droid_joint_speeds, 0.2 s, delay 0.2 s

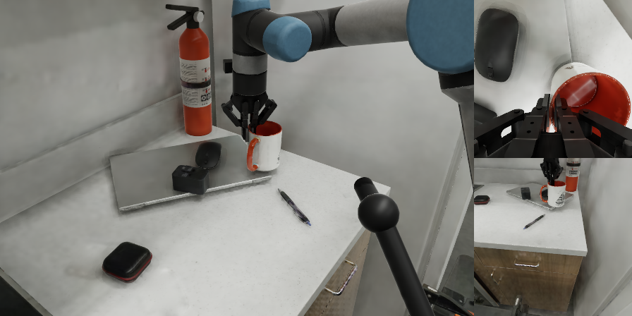R joints -202 -62 79 -107 -90 18, 673 -125 116, 0 0 -100, -63 -77 0, 5. Camera 165 543 549, 54 -67 -51, -78 -63 0

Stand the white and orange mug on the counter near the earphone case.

[0.33, -0.25, 0.35, -0.10, 0.00, 0.17, 1.00]
